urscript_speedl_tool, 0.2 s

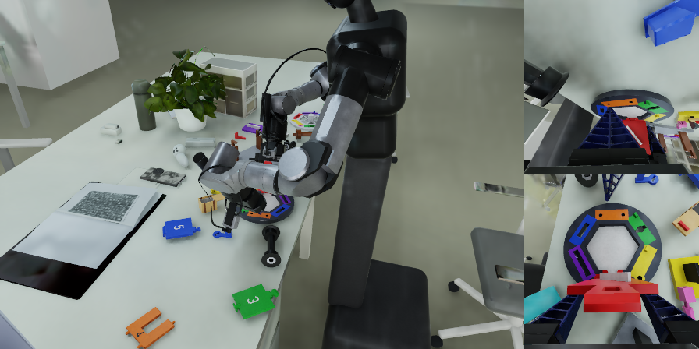R 23 802 1183, -10 85 -52, -98 0 19, 92. L -9 795 1008, 37 87 33, -80 12 58, 0. Camera 834, 0 54 84, 100 0 0

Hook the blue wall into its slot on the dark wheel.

speedl(in_tool([0.006, 0.001, -0.072, 0.01, -0.02, -0.01]), a=5) # right
rq_move(26) # right
speedl(in_tool([0.045, 0.090, -0.142, -0.37, 0.68, 0.50]), a=5) # left
rq_move(154) # left
